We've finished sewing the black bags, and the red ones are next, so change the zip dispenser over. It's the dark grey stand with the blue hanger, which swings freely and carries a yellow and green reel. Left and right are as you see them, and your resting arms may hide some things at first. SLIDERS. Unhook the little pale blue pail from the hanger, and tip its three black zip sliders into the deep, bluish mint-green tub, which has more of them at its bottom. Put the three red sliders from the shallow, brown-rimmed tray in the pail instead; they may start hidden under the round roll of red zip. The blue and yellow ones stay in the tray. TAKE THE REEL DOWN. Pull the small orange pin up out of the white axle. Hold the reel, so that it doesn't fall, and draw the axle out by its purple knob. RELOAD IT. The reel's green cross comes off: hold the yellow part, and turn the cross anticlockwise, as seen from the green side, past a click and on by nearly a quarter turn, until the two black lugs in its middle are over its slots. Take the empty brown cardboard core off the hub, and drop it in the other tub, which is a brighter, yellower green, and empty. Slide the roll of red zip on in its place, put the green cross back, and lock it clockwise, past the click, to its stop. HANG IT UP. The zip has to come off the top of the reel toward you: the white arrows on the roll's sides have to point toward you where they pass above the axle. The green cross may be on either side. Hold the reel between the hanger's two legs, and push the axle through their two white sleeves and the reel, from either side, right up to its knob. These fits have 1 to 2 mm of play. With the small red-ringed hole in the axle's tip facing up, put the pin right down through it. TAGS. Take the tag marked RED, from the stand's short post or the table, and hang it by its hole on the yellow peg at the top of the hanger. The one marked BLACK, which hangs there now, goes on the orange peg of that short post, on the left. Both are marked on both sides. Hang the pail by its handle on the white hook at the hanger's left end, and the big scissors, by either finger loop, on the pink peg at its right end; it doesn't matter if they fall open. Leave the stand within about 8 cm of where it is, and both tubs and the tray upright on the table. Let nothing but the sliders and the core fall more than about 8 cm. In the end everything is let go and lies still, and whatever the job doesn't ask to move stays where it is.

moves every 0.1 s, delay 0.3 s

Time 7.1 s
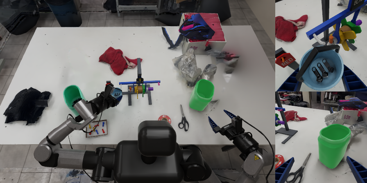C560 R615731346465528589593498537102e613752242 L466739386547555569583500444064e388716293

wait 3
L498499501e500501500
L495499503e500502500
L490498506499499499490e499504499
L485497509e499506499
L481496511499500498490e499508498
L478496512499500497490e499510497
L473495513499500496490e499512497
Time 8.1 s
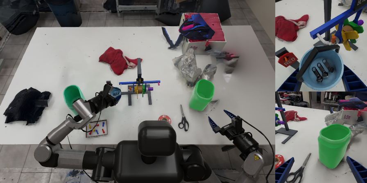C560 R615731346465528589593498537102e613752242 L464739388547555569583500444064e388718293

L470494513500501495490e499513496
L467493513501501494490e499513495
L465493511501501494490e499514495
L462492510503501493490e500515495
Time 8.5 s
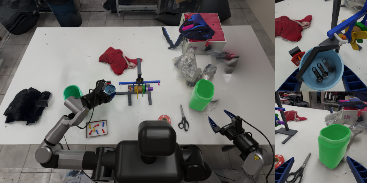C560 R615731346465528589593498537102e613752242 L454737392550553568581497442064e388722292

L460491508505501492490e500515493
L457491506505500491490e500515492
L456490505507500491490e500515493
L454489503509499491490e501515492
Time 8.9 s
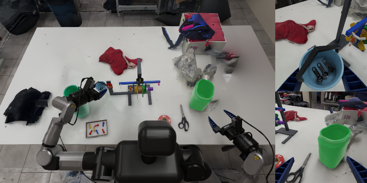C560 R615731346465528589593498537102e613752242 L440734396557546568579493439064e388727290

L452490500510498491490e501515491
L452490498511497491490e501514491
L452490496512496492490e502513492
L453491493512496493490e502511492
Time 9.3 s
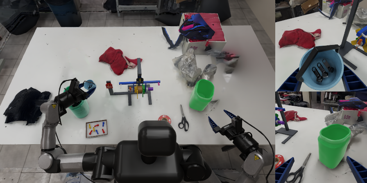C560 R615731346465528589593498537102e613752242 L423730397562531572578491437064e388733287

L455492492512495494490e502510493
L458494492511494495490e502509493
L463496491509495497490e502507494
L470497492507495498490e501505495
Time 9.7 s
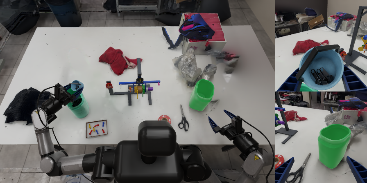C560 R615731346465528589593498537102e613752242 L404725394560511579580495440064e389738283

L478497494506496498490e501504496
L486498496504497498490e501503498
L494499498e500501499
L498499500
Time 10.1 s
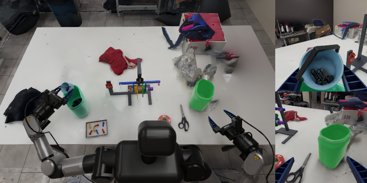C560 R615731346465528589593498537102e613752242 L391724391555499583583500445064e389741281

hold
hold
hold
L500499500506500509490
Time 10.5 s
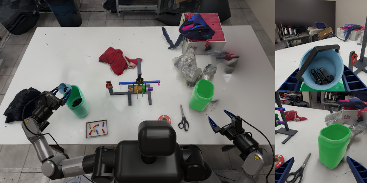C560 R615731346465528589593498537102e613752242 L388723390553496584584500446064e390742280

L500500500511500518490
L500499500519499528490
L499498500525498535490
L500498500527499538490
L501497500527499538490
L500497500526498538490
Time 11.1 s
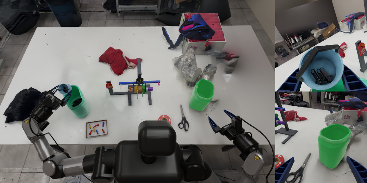C560 R615731346465528589593498537102e613752242 L388724390554497584579538451064e390744282

L500498500526498538490
L501497500527499538490
L501497500527499538490
L500498500526499538490e502503505
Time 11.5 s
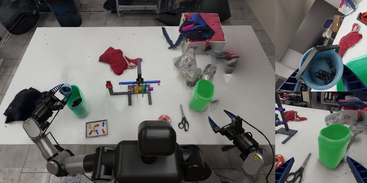C560 R615731346465528589593498537102e613752242 L388724390553497585540589478064e392749285

L500498500526498538490e501501503
L500499500526498538490
L500499500526499539490
L500498500521499530490
